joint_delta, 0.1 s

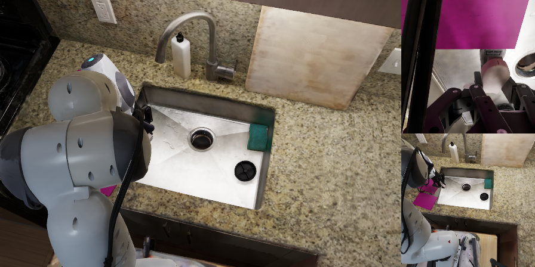R joints 12 18 3 -127 -22 129 146, 483 82 16, -14 -32 -94, 92 -40 -1, 26. Camera -3 -165 1023, 46 5 -89, 12 -99 0

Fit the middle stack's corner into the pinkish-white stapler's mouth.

R505514506522503489506474
